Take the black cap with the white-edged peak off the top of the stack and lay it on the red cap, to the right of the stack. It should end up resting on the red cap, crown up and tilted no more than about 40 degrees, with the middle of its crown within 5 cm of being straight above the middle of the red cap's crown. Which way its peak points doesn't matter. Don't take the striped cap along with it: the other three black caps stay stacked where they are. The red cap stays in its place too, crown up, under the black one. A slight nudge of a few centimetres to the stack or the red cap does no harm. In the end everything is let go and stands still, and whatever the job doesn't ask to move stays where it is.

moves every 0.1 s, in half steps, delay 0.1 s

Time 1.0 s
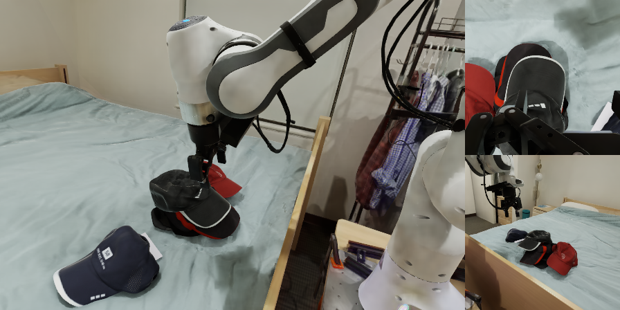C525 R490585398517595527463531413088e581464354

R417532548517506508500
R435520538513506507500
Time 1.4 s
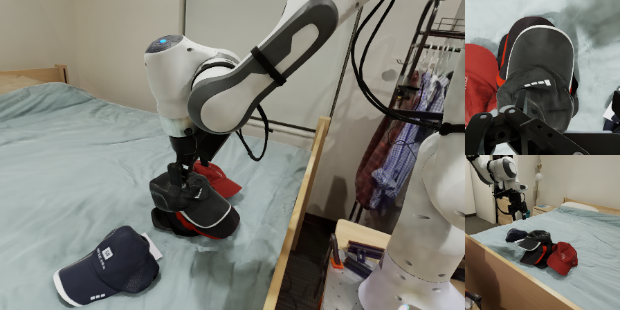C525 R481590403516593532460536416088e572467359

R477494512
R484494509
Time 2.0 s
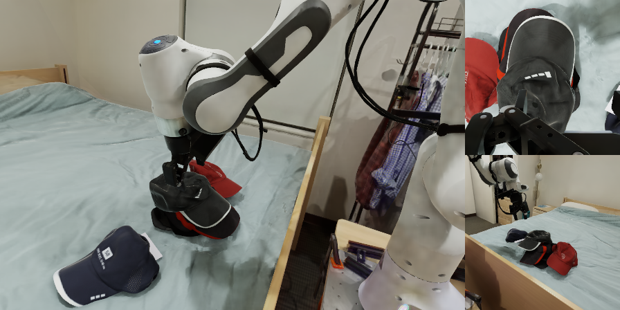C525 R479589404515593534460537416088e571468359

R497500504
hold
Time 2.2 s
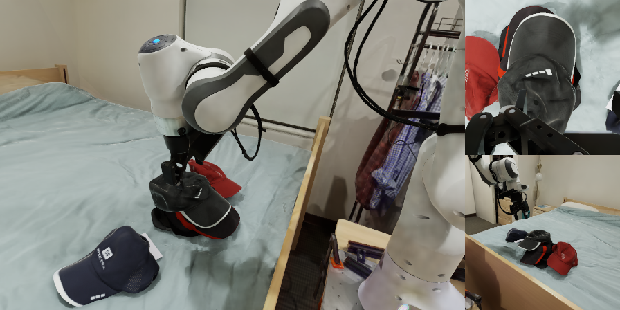C525 R478589405514593534459537416088e570468360

hold
hold
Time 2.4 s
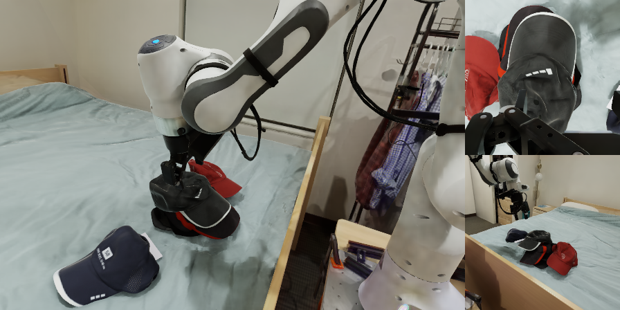C525 R478589405514593534459537416088e570468360

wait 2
R495502505
R488506510
R467518524
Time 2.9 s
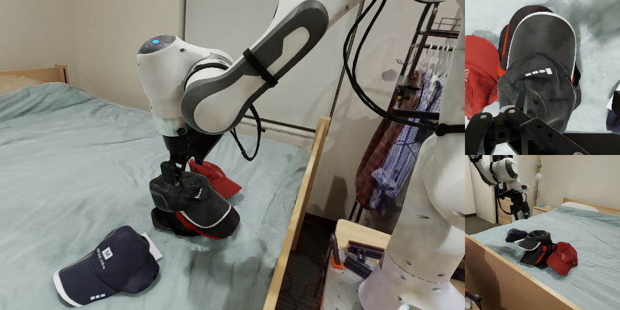C525 R478589405514593534459537416088e570468360

R450528537500502500500
R435548550
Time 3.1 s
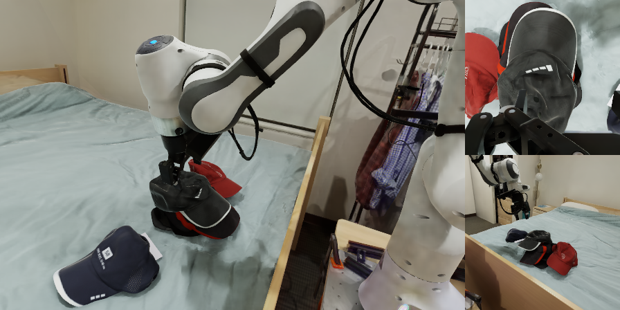C525 R475590406514593534459537416088e567469361

R427564558
R433576560
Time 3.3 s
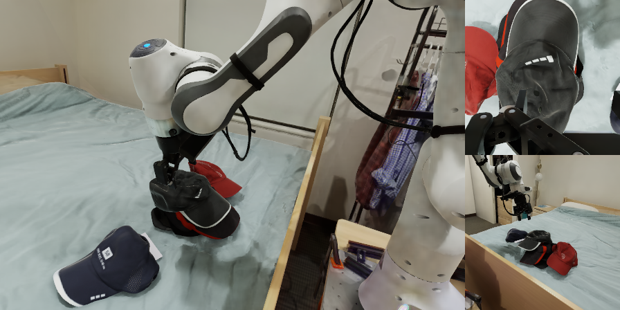C525 R471593410515593534459537417088e562472364

R439582559498502502500
R450580553
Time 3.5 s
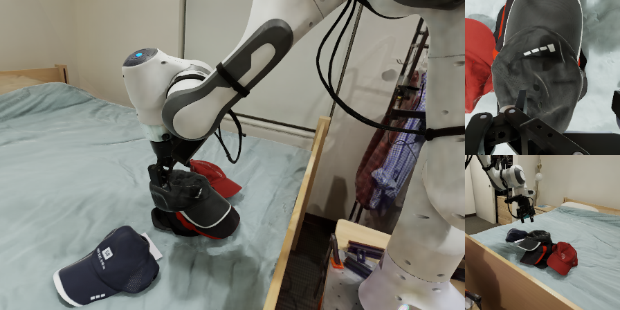C525 R467599414515593534459537417088e557476368

R462576547
R472566539
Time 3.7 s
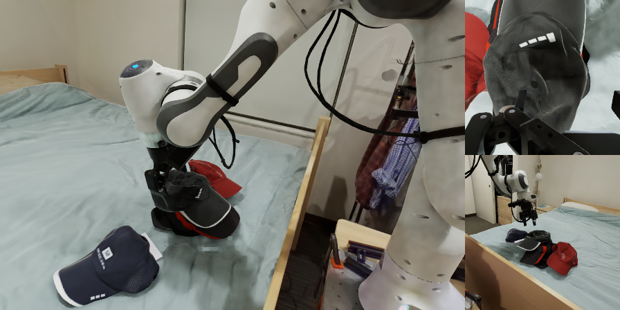C525 R465605417516593533458536417088e553479370

R479558530
R485546523
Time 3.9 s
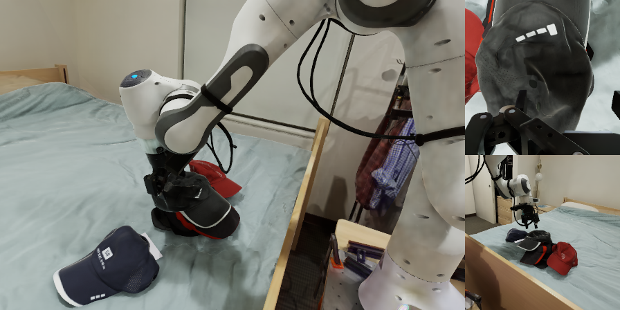C525 R464610420516593532458536417088e550482372

R490538520
R492526517501500504500
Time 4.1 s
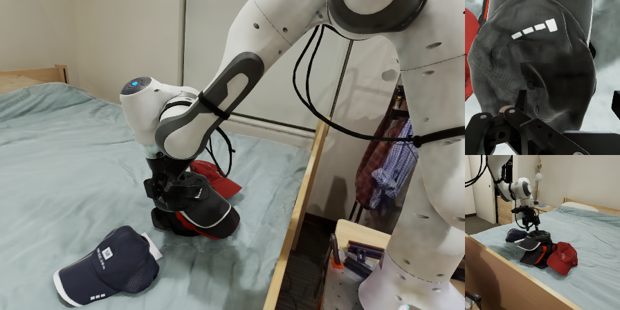C525 R464613421516593532458536417088e548484374

R493518515
R494510511
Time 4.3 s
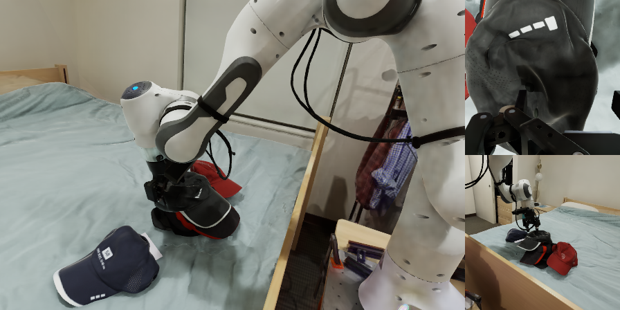C525 R464615422516593532457536417088e547485374

R494504509
R494502507
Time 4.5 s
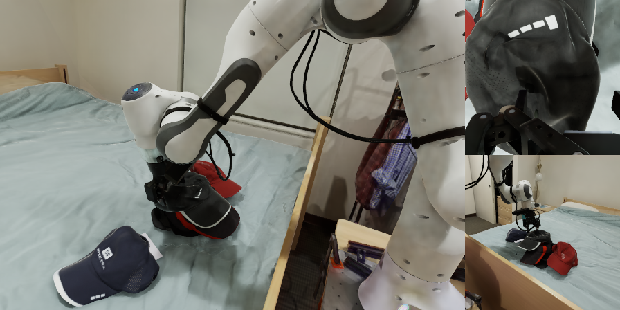C525 R464615422516593532457536417088e547485374

R494502507
R494502507
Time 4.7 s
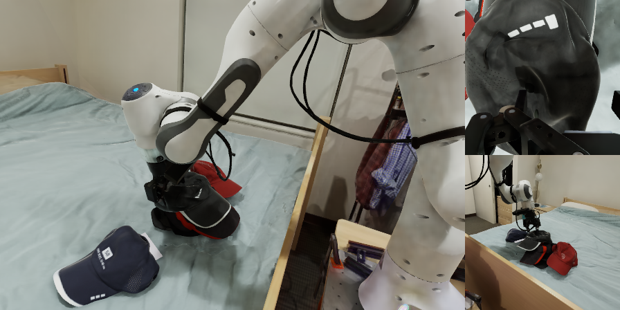C525 R463615422515593532457536417088e547485374

R497502505
hold
